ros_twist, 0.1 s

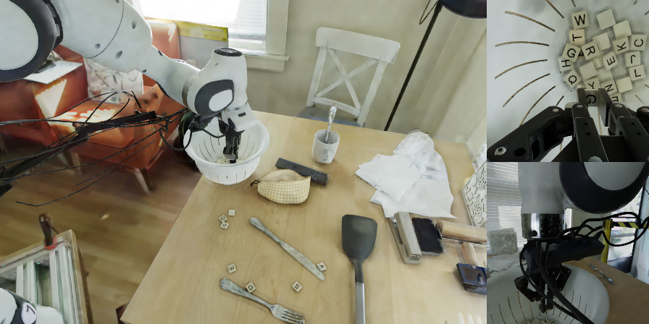R 607 222 90, 0 0 -100, 68 73 -1, 17. Camera 328 -348 688, 35 63 -70, 87 -50 -2

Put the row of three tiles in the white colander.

twist: {linear: {x: 0.002, y: 0.003, z: -0.040}, angular: {x: 0.00, y: 0.00, z: 0.00}}
gripper: {position: 0.000}
